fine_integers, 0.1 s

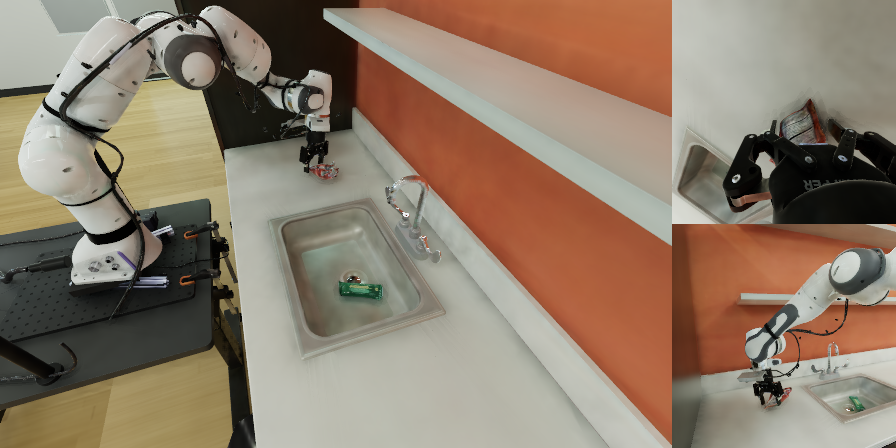R 597 262 126, -17 -15 -97, 76 60 -23, 87. Camera 383 -715 778, 21 69 -69, 95 -31 -1
59749,26210,12578,-13217,-27274,3206,8704

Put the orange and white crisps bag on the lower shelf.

59614,26158,12585,-13218,-27263,3097,7252
